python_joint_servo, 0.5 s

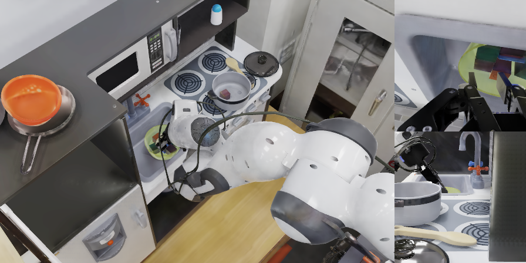R joints 19 57 -18 -96 11 187 -3, 796 9 -13, 60 -13 -79, -3 98 -19, 32. Camera 226 446 1031, 40 -40 -82, -71 -71 0
arm.servo_j([0.326, 1.000, -0.309, -1.680, 0.184, 3.264, -0.061])
arm.gripper.move(0.032)

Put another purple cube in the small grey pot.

arm.servo_j([0.311, 1.021, -0.297, -1.677, 0.178, 3.278, -0.061])
